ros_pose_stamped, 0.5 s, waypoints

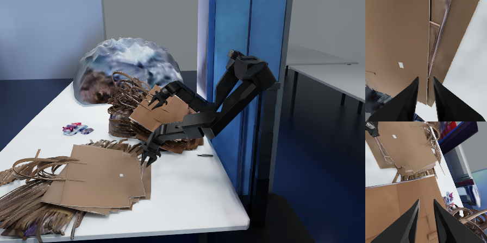R 558 -140 281, 77 30 -57, 64 -41 65, 29. L 600 220 73, 46 5 -89, -87 -14 -46, 29. Camera 540 1791 884, -9 -94 -34, -100 9 0
right_pose: {position: {x: 0.5576, y: -0.1403, z: 0.2805}, orientation: {x: 0.710, y: 0.529, z: 0.447, w: 0.124}}
right_gripper: {position: 0.0288}
left_pose: {position: {x: 0.6001, y: 0.2197, z: 0.0731}, orientation: {x: -0.736, y: 0.633, z: -0.162, w: 0.176}}
left_gripper: {position: 0.0292}

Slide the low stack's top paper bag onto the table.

right_pose: {position: {x: 0.5576, y: -0.1404, z: 0.2807}, orientation: {x: 0.710, y: 0.529, z: 0.447, w: 0.124}}
right_gripper: {position: 0.0303}
left_pose: {position: {x: 0.6191, y: 0.2361, z: 0.0334}, orientation: {x: -0.730, y: 0.639, z: -0.158, w: 0.181}}
left_gripper: {position: 0.0295}
